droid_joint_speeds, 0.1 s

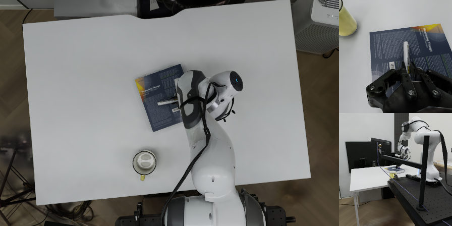R joints 1 54 -8 -93 53 124 40, 624 39 65, -6 57 -82, 100 10 0, 14. Camera 527 79 1237, 4 -1 -100, -9 -100 1

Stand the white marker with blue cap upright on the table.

[-0.01, -0.45, 0.09, -0.28, -0.12, -0.11, -0.91, 1.00]
